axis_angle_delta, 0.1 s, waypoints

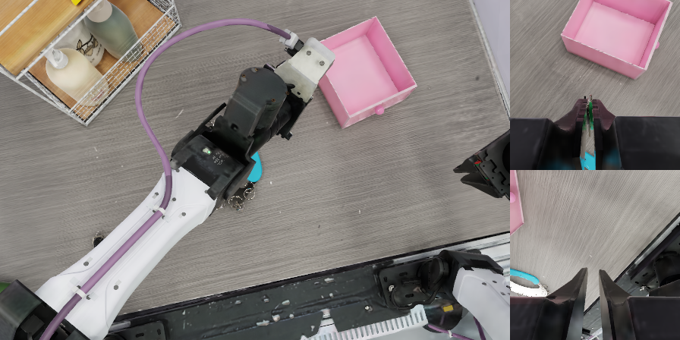R 172 -342 180, 19 -10 -98, -90 -41 -13, 16. L 358 -108 169, 54 -69 -49, -79 -61 -1, 4. Camera 141 5 764, 18 -4 -98, -22 -98 0

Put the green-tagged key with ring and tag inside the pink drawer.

right position: 0.3 -0.8 0.1; rotation: 0.05 -0.53 0.84 1.8; gripper: 1.7
left position: 1.9 -6.5 -0.1; rotation: -0.82 -0.53 0.22 3.6; gripper: 0.0
